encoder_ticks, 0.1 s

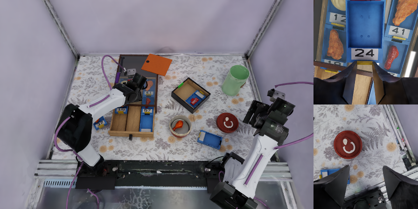R joints -36 44 53 -56 -8 -8, 175 -409 216, 63 -29 -72, -42 -91 0, 64. L joints -33 95 66 -30 -25 -36, 354 144 115, 64 12 -76, 17 -98 0, 29. Camera -174 -3 966, 49 3 -87, 1 -100 -2
1639,2545,2652,1411,1963,1960,64,1668,3132,2798,1709,1761,1637,29

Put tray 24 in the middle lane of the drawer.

1639,2545,2652,1411,1963,1960,64,1666,3105,2866,1613,1761,1637,0
